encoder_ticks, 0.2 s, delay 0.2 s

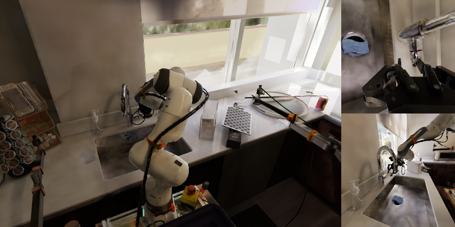R joints -56 36 44 -114 8 164 58, 697 -129 104, 48 29 -83, 87 -5 48, 44. Camera -554 176 904, 78 -33 -53, -38 -92 0
1416,2460,2543,754,2135,3909,2707,44

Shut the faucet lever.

1412,2456,2549,746,2134,3920,2710,44
